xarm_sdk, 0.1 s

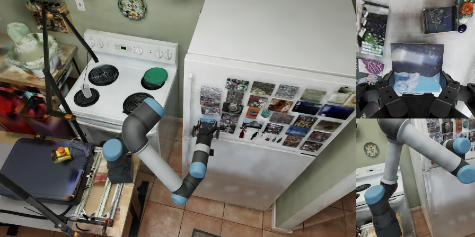R 533 30 390, 29 96 0, -93 28 -23, 72. Camera 326 -713 1481, 4 58 -81, 100 -6 0
arm.set_servo_cartesian([532.5, 30.4, 390.3, -89.3, 76.9, -16.3])
arm.set_gripper_position(716)

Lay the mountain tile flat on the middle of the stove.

arm.set_servo_cartesian([530.7, 20.9, 399.2, -89.6, 76.8, -16.6])
arm.set_gripper_position(600)
